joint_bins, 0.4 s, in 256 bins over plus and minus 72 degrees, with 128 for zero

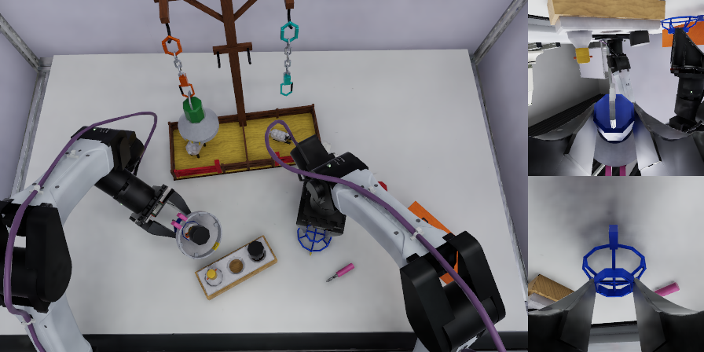R joints 28 110 77 -54 1 41, 289 -130 46, 7 1 -100, -22 -98 -2, 41. L joints -8 120 84 -81 49 -53, 267 125 126, -40 -70 -58, 85 -53 5, 36. Camera 68 -35 899, 37 2 -93, 0 -100 -2

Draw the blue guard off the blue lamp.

128 128 128 128 128 128 0 128 128 128 128 128 128 0
